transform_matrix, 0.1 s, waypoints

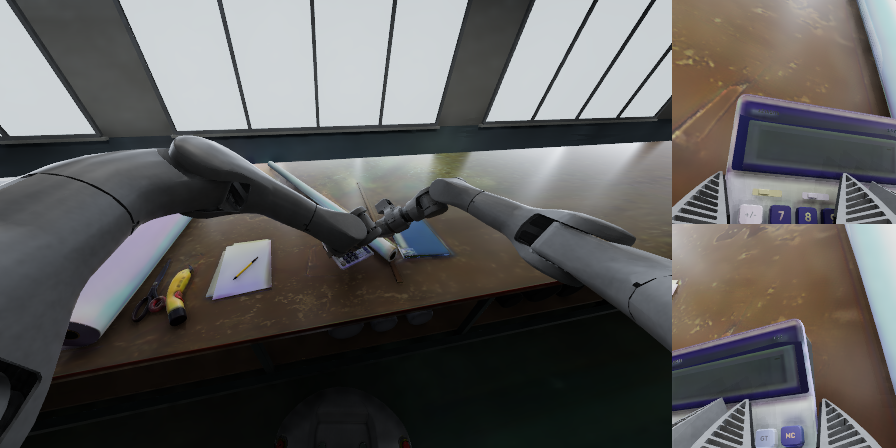R 676 -67 94, 29 59 -75, 49 -77 -42, 49. L 625 20 95, 59 15 -79, 54 -81 25, 83. Base. Camera 53 27 639, 81 0 -59, 0 -100 0
right matrix: 0.822 0.487 0.294 0.676 0.242 -0.768 0.593 -0.067 0.515 -0.417 -0.749 0.094; gripper: 0.049
left matrix: 0.604 0.536 0.591 0.625 0.570 -0.808 0.151 0.020 0.558 0.245 -0.793 0.095; gripper: 0.083
base: 0.000 0.000 0.000

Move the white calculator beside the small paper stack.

right matrix: 0.822 0.487 0.294 0.676 0.242 -0.767 0.595 -0.067 0.515 -0.418 -0.748 0.094; gripper: 0.048
left matrix: 0.598 0.530 0.601 0.626 0.572 -0.808 0.144 0.020 0.562 0.258 -0.786 0.095; gripper: 0.082
base: 0.001 0.011 0.003
